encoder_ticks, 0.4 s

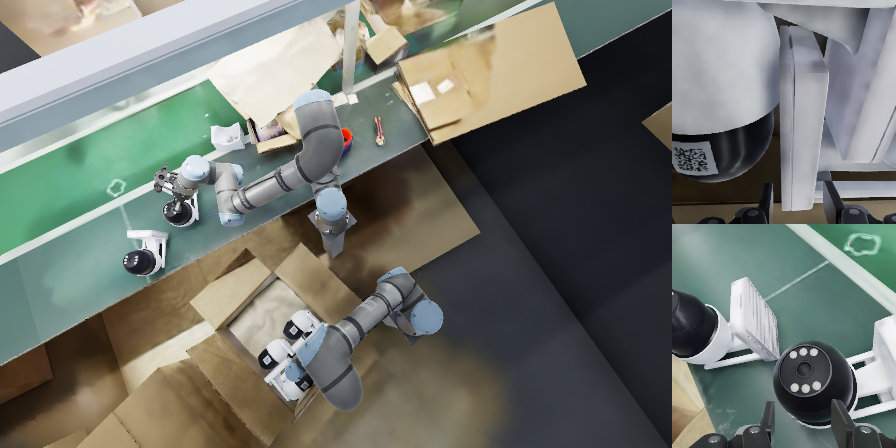R joints -114 -91 -120 -24 88 20, 471 -643 249, 52 -28 -81, -66 -73 -17, 43. L joints -91 -147 -113 -38 83 -9, 378 99 -257, -48 -12 -87, 17 -98 4, 38. Camera 242 56 1419, -16 -21 -96, -78 62 0
748,1016,684,1780,3047,2272,43,1008,376,757,1616,2990,1946,38

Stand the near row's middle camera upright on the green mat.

748,1016,684,1780,3047,2272,42,1007,340,772,1637,2988,1944,38
